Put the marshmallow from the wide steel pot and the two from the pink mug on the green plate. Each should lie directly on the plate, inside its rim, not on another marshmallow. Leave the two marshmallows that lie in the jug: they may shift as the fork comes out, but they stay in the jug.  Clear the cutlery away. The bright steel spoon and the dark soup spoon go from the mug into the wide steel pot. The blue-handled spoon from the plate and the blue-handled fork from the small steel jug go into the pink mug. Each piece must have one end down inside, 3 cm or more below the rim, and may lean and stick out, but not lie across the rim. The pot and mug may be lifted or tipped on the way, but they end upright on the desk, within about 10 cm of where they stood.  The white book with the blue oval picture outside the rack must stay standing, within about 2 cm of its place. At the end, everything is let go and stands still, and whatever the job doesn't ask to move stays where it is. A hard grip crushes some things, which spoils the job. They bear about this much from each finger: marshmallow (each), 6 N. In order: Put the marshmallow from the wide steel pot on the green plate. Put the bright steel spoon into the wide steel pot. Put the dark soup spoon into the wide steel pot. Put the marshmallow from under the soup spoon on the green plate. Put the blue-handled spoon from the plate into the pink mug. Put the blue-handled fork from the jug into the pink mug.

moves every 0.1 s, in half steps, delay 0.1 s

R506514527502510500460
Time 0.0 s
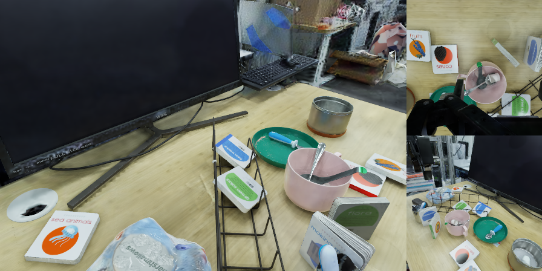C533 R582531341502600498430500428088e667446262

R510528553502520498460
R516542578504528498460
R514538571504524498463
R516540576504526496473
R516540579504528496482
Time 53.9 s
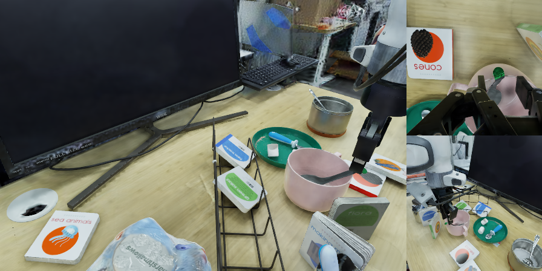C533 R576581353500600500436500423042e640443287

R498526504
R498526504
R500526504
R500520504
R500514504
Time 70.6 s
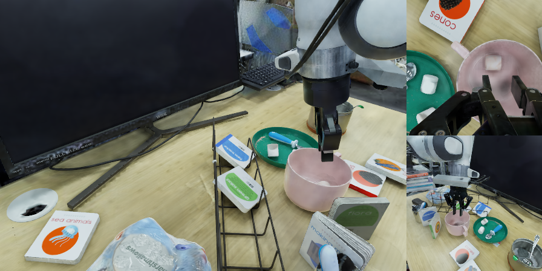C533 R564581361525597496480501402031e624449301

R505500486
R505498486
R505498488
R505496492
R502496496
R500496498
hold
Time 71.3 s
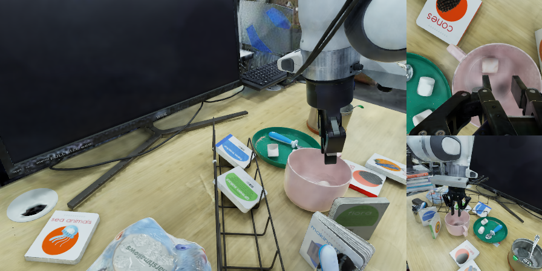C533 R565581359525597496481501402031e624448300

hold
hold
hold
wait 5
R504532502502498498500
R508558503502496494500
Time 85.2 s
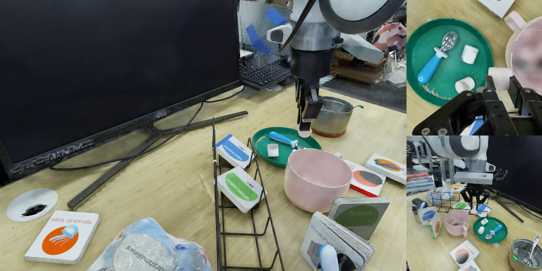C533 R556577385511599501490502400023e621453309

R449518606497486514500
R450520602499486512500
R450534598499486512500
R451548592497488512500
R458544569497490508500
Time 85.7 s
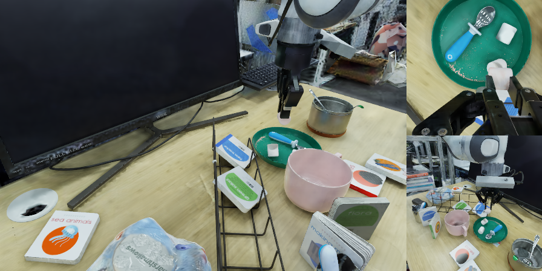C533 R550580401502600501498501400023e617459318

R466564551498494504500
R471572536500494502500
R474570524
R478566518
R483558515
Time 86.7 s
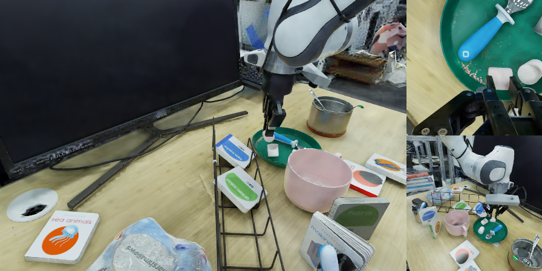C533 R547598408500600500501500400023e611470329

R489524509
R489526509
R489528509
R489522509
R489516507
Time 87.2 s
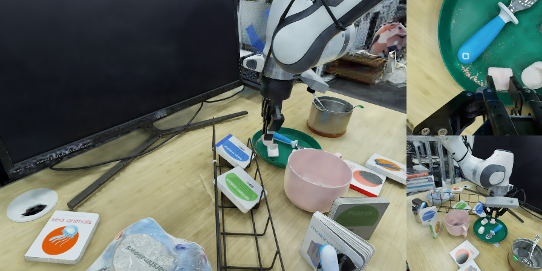C533 R547601408500600500501500400023e610472330

R489510507
R489506507
R489506507
R491506507
R492506505
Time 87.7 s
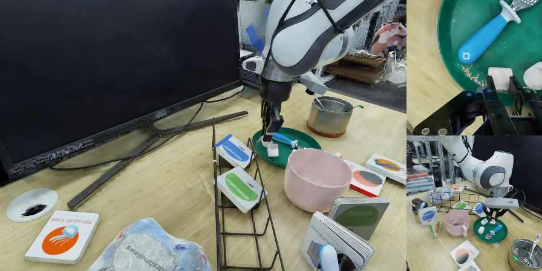C533 R546602408500600500501500400023e610473330

R496506504
R498504502
hold
hold
R502498498
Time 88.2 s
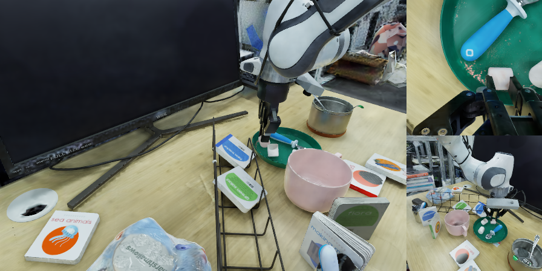C533 R545603409499600500502500400023e609474331

R502498498
R504498496
R504498496
R504498498
R504498498
R504498500
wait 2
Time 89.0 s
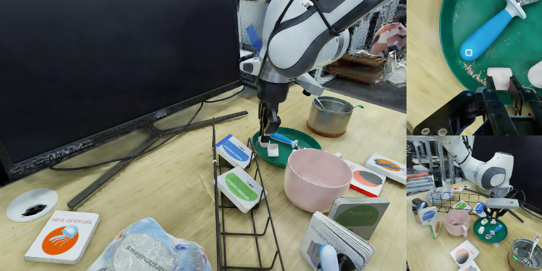C533 R545603409500600500502500400023e609474331

R502498500500502500514
R502498500500502500514
R502498500500502500511
hold
hold
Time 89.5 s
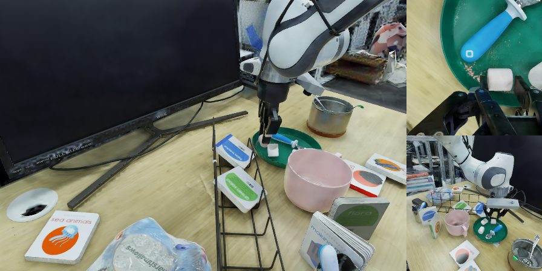C533 R546603409500600500502500400037e609474331

hold
hold
hold
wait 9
R502466500498504498500
R504432500498508496500
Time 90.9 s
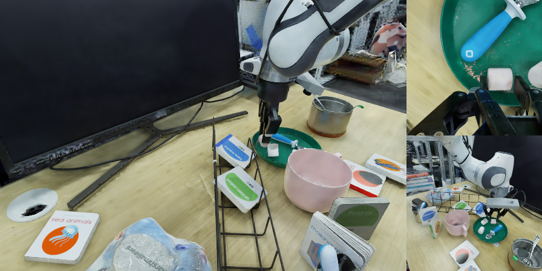C533 R546602409501600500501500400037e609473330

R510424505497520492500
R513432509495530488500
R519456512493540483500
R519480514492544479500
R519496516492548479500
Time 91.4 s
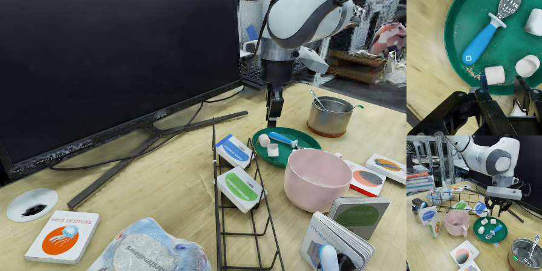C533 R550590409509599495482497402037e609471328

R514504521492548477500
R512512525492550477500
R510516529492550477500
R508518529492548479500
R504518528493542481500
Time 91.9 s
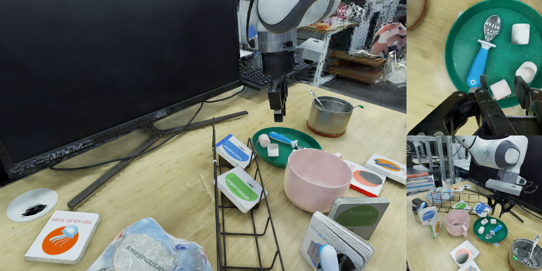C533 R555587410521597485452496412037e607475330

R500518526493536485500
R500518524495534488500
R500518524493534487500
R502518524495534488500
R496518522497524492500
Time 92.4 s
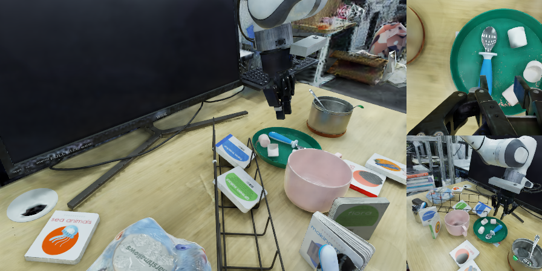C533 R558586412526593476434499425037e604482334

R492520519498514496500
R491522515498506498500
R491520513
R493520513
R493520513
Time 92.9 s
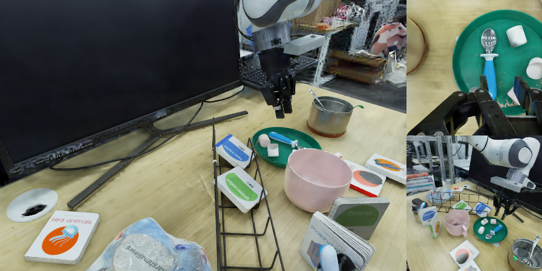C533 R558587413527593474430501429037e603486336

R495518512
R497514508
R500506506
hold
R500496500
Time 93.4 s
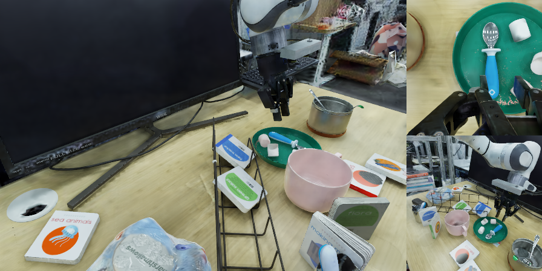C533 R557589415527592473429501429037e602490338

R498494496
R498496496
R500498494
R500498494
R500498496
R502498496
R502498496
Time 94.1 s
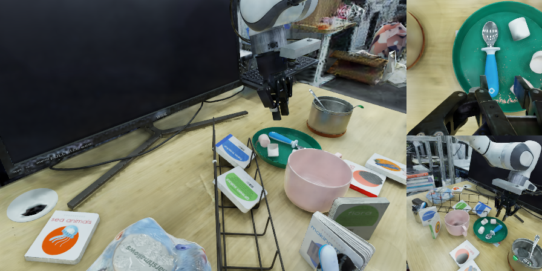C533 R557589415527593473429500429037e602490338

R504498496
R504498496
R506526498500494500500
R508548499500490500500
R506552500500490502500
R504560506502490502500
R501560512504492502500
R501558514504494500500
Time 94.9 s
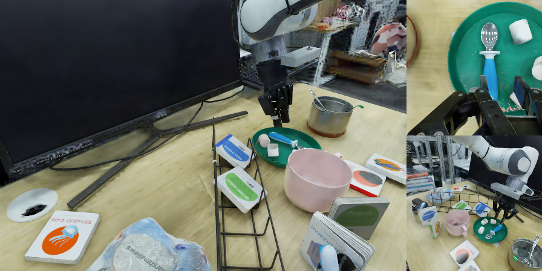C533 R558595412527592472431499428037e602491338

R499552516504494500500
R499542516506494500500
R497536518506494502500
R497532518506494502500
R499532518506494500500
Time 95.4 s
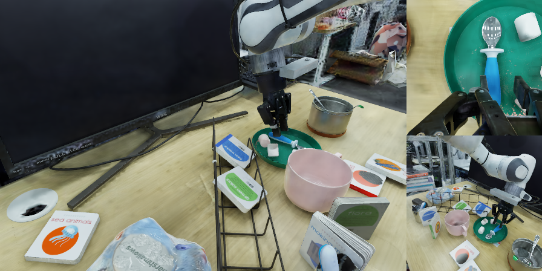C533 R558601412527592472431499428037e601493339

R499534516504494500500
R499536516504494500500
R499534518504494500500
R496528520506494502500
R496522520506494502500
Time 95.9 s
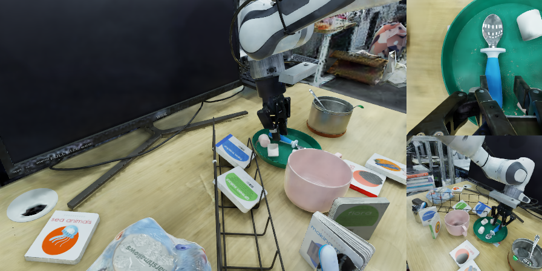C533 R558604412528592472431499428037e601495339

R496518520506494502500
R497516518506494500500
R497514518504496500500
R499514516
R499510512
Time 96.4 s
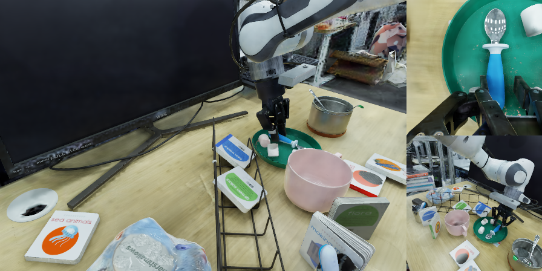C533 R558606413527592473432499427037e601496340

R497506512
R497502508
R498498506
hold
hold
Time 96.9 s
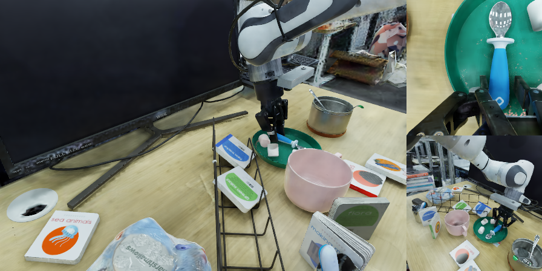C533 R557607415528593475433500426037e600497340

R502498496
R502498494
R502498494
R502498494
R502498494
R502498494
R502498496
hold
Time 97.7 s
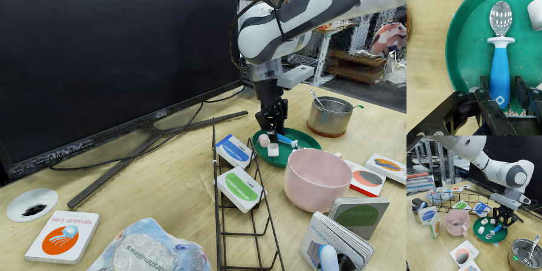C533 R557607415528593474433500426037e600497340

hold
hold
hold
R500498498502500500463
R500498498502500500463
R500498498502500500466
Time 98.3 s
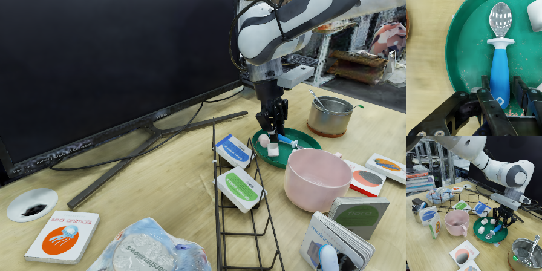C533 R558607414528592474433500426029e600497340

R500498498502500500475
R500498498502500500477
R500498498502500500477
R500498498502500500477
hold
hold
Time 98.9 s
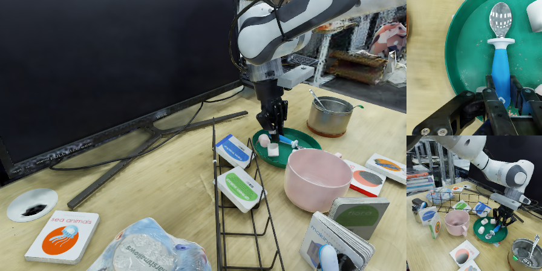C533 R558606414528592474433500426023e601497340

hold
hold
R500468502502500502490
R500438504504500506490
R498398504513500515490
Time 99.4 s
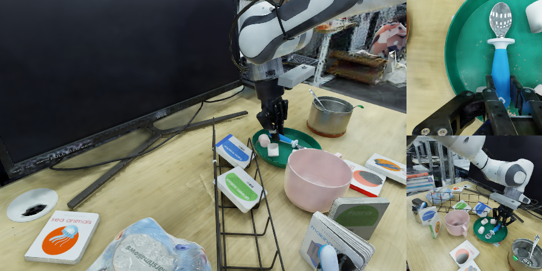C533 R557605414527593475433500426023e601494339

R498370502522500524490
R504352494528500532490
R509344483529500536490
R513356459529500536490
R513372437529502538490
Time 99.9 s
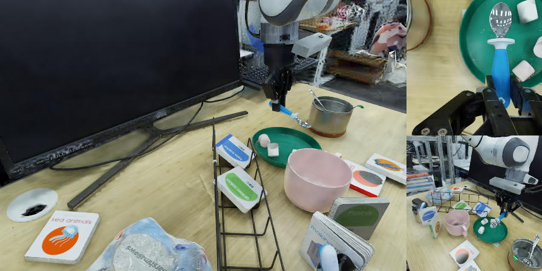C533 R555579419510599494432503427023e610472328

R507410410525504534490
R503442392524506530490
R499464384520510528490
R497476383518512526490
R499476388518514524490
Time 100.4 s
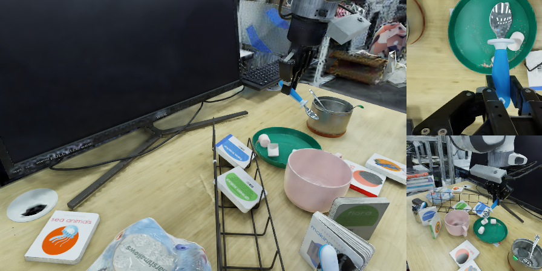C533 R554566403492599511430503428023e623452309

R498474394520516524490
R502476424515512517490
R502474426515512515490
R500474428517512517490
R496474425519512518490
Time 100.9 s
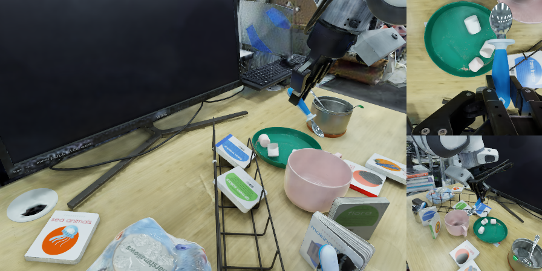C533 R553564386482596523426502433023e633445296

R497478438513510515490
R498476446511510513490
R499476460511510513490
R497478468511510511490
R498480474509510509490
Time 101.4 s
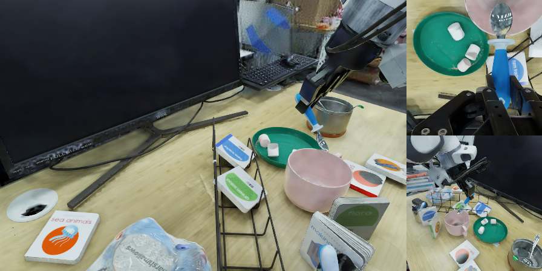C533 R553562373475592531423501436023e640443288

R499482484507508509490
R498482494506508506490
R500482500506508506490
R498482502506508504490
R498482502506508504490
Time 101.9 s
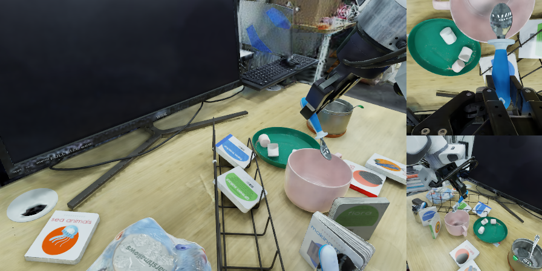C533 R553561367473590535422500438023e643442284

R496482502506506504490
R497484510504506504490
R497484516504506502490
R496486522502506502490
R496486524
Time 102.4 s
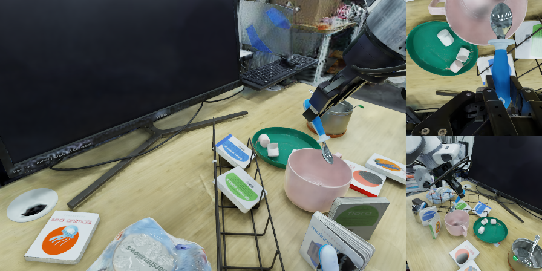C533 R553561365472589537421500439023e644442282

R494486524
R494486524
R494486522
R493490517
R493494509
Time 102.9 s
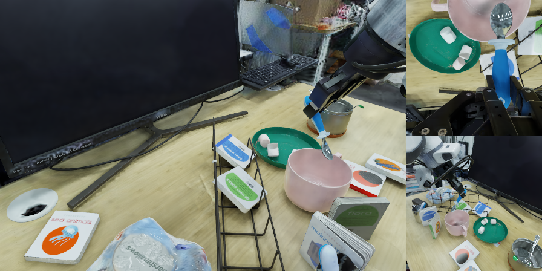C533 R553559367472588538420500440023e644442282

R494500504
R496504502
R498506500
R500508500
R500508500
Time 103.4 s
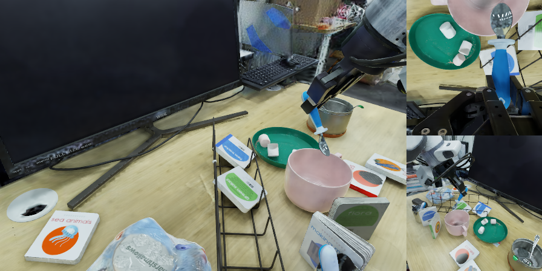C533 R552558368471588538420500440023e644442282

R500506500
hold
hold
hold
hold
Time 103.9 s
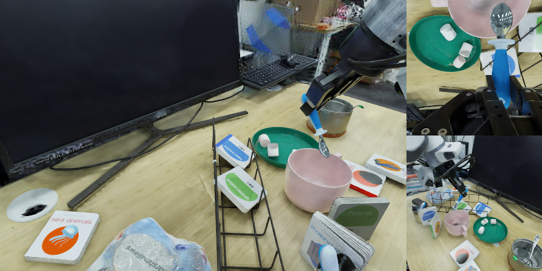C533 R552559368472588538420500441023e643442283

hold
R503528492
R503556486
R503562486
R503578484
R503584484
R503584484500496506490
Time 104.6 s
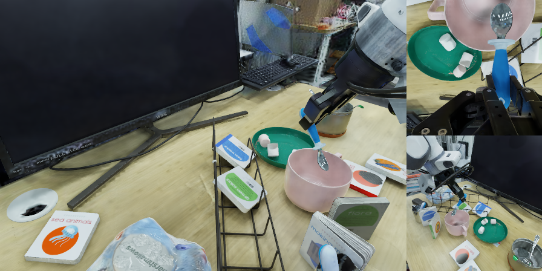C533 R553569366475589539419503441023e638443288

R499578484500496506490
R493566487497498508490
R487554489495498508490
R483544487495496508490
R485534485496496506490
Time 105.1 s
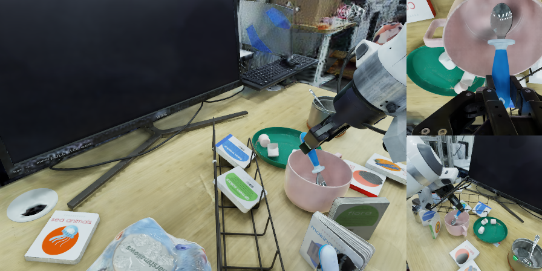C533 R555581365475588540419503442023e633446298

R489530485496496506490
R493526485496496504490
R495526484496496504490
R497526484496496502490
R499526484496496502490
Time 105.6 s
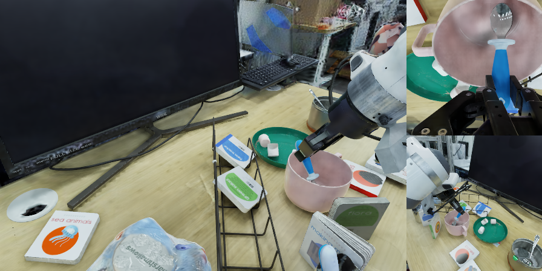C533 R554585365473588540419501442023e631447303

R499524484496496500490
R499518484
R501514484
R501510484
R501508484
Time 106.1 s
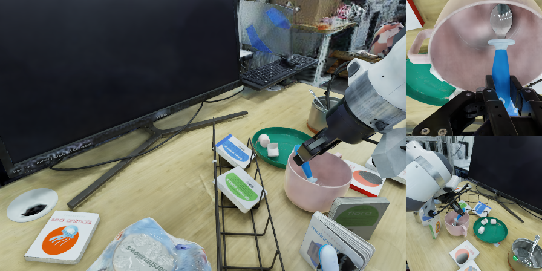C533 R554587365473588539418501442023e630448305

R501506484
R501506484
R501506484
R501504486
R501504488
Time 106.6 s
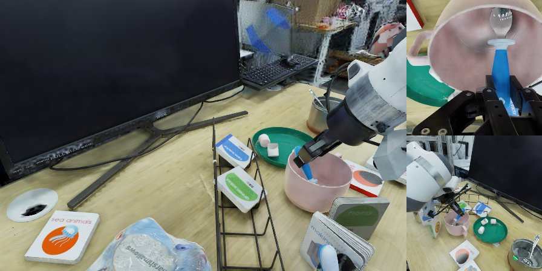C533 R554587364473588539419501441023e630448305

R501502492
R502500494
R502498496
hold
hold
